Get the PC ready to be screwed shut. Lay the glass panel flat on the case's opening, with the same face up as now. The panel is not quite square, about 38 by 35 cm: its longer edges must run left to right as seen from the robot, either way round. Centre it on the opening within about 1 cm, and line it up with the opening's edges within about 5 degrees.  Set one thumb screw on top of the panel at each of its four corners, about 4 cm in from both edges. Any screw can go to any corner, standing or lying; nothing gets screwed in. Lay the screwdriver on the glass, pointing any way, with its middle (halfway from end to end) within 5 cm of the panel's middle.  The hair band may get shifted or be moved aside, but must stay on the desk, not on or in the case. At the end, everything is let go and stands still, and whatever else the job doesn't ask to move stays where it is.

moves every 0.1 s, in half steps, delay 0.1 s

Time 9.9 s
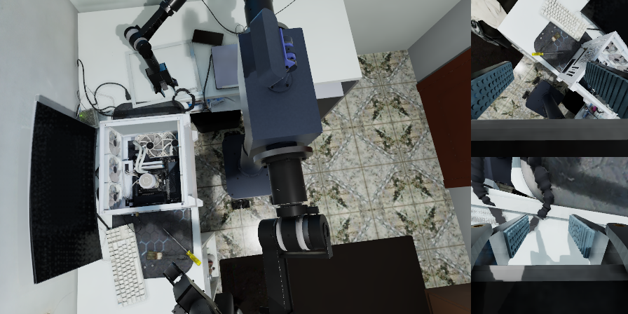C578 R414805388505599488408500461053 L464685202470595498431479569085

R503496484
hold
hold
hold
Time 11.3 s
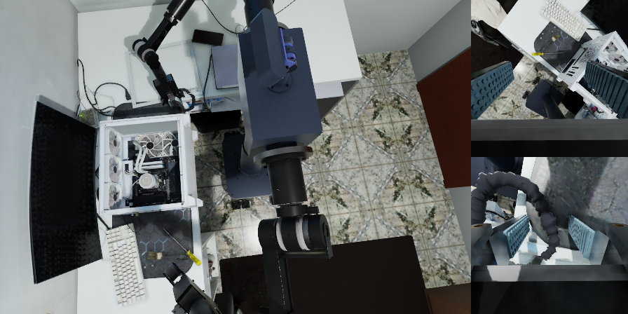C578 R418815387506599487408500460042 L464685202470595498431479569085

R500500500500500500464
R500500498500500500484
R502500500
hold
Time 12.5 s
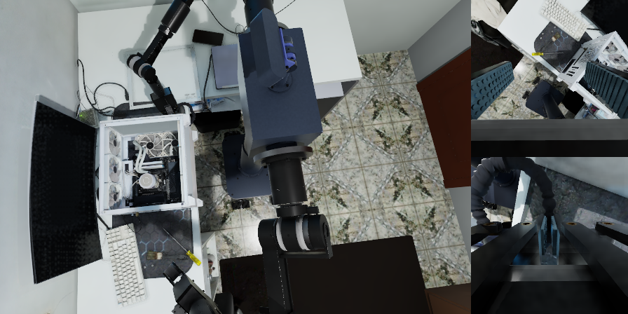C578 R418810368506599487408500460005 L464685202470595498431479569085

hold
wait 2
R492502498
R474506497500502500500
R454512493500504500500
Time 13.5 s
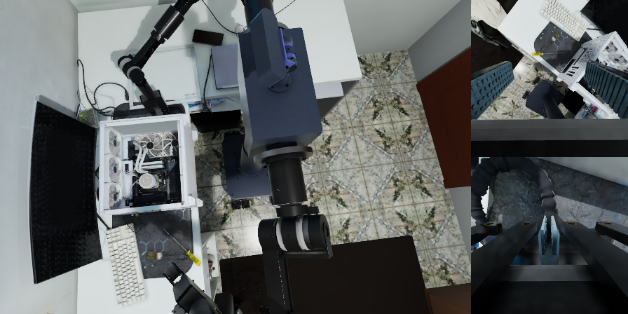C578 R401814366505599488406500465005 L464685202470595498431479569085

R457506492
R474504495500504500500
R493500495
R500500498
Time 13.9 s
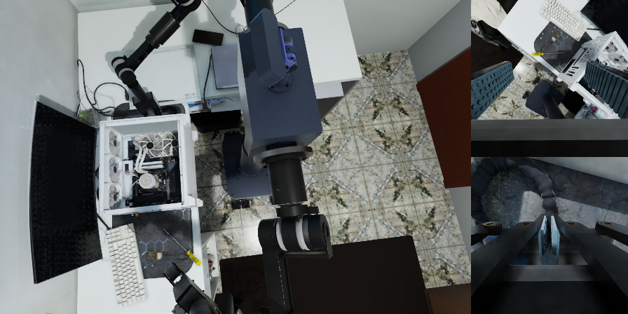C578 R395815365505599487405500468005 L464685202470595498431479569085

hold
hold
hold
R500500500500498500540
R500500500500498500540
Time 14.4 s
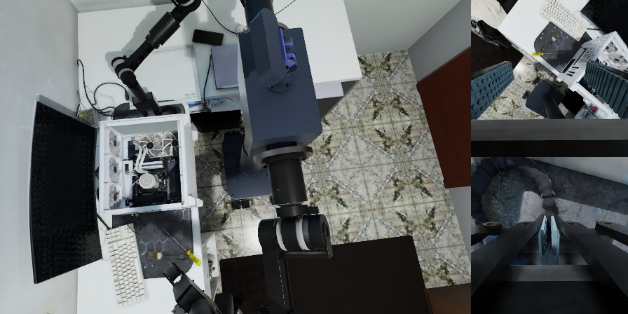C578 R395815365505599487405500468015 L464685202470595498431479569085

R500500500500500500540
R500500500500500500540
R500500500500500500537
R498500500500500500524
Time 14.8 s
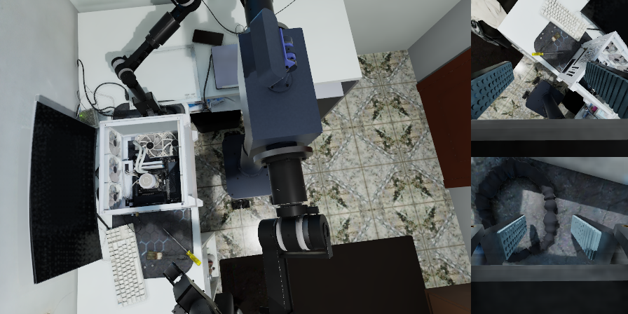C578 R395815365505599487405500468074 L464685202470595498431479569085

R500500500500500500509
hold
hold
hold
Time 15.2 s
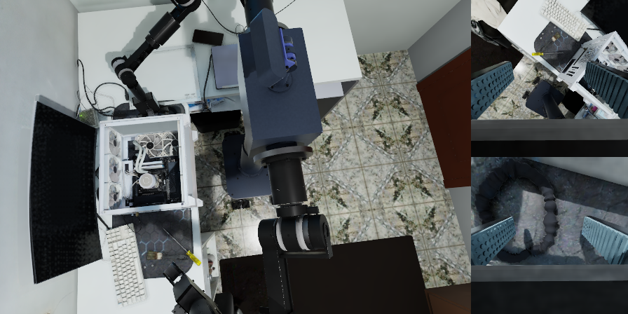C578 R395815364505599487405500468083 L464685202470595498431479569085

hold
R497488518502502500500
R488458561510504502500
R480424610518508503500
R480402643523512507500
R488394646523514507500
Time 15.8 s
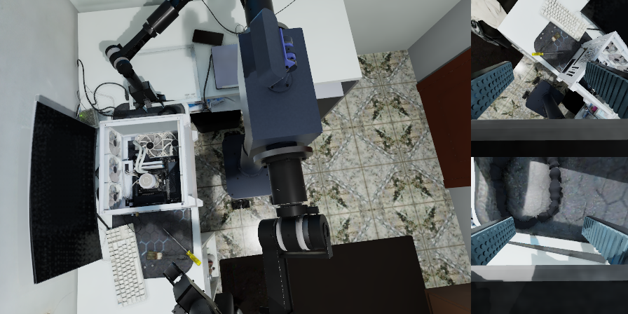C578 R393801385502600498404501473083 L464685202470595498431479569085

R495406627521512508500
R498440583513508507500
R498478532506504503500
R497496507
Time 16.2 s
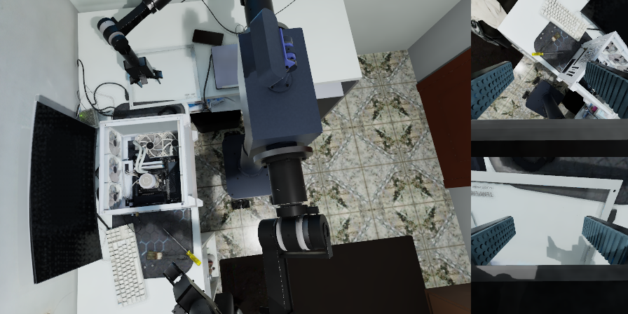C578 R392787404498600509402500480083 L464685202470595498431479569085

hold
hold
hold
R491506537504500501500
R468524630515502505500
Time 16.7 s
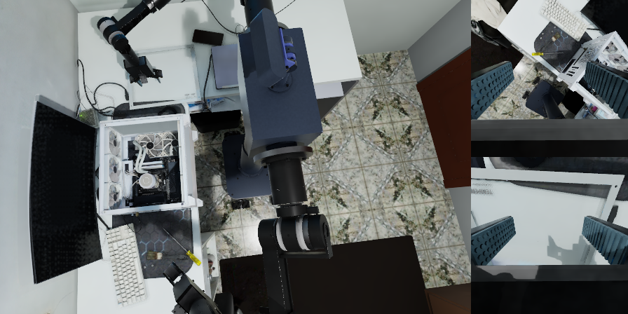C578 R391787405498599510402500479083 L464685202470595498431479569085

R457538732527506507500
R472536788535508507500
R495524774536506505500
R509510685524504501500
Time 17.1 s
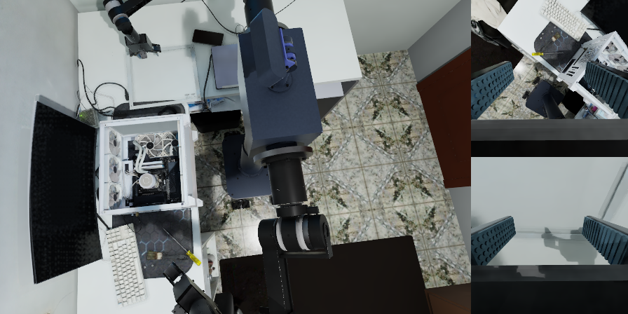C578 R385794461493594533401499483083 L464685202470595498431479569085

R508502573508502500500
R502500513
hold
hold
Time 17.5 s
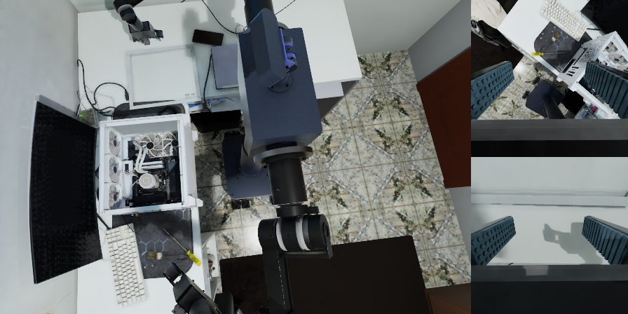C578 R386795470494593537401500484083 L464685202470595498431479569085

hold
R496506501
R485520505
R474536509
R467550512
R465560513
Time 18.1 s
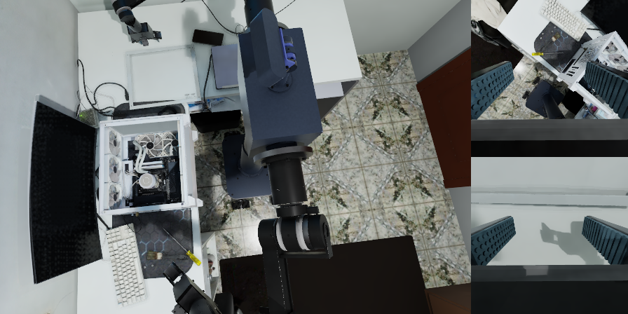C578 R381802472494593537401500484083 L464685202470595498431479569085

R467562514
R472558517
R478552516
R486540509
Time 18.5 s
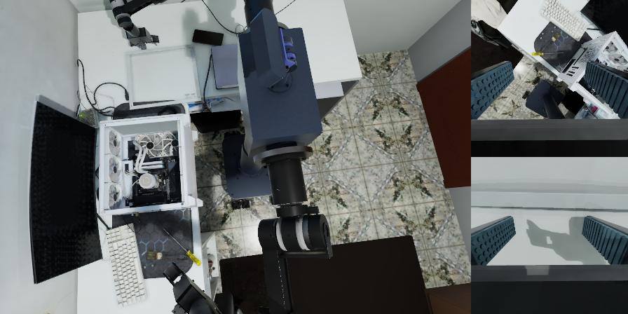C578 R374814476494593537401500484083 L464685202470595498431479569085

R493524505
R498508502
hold
hold
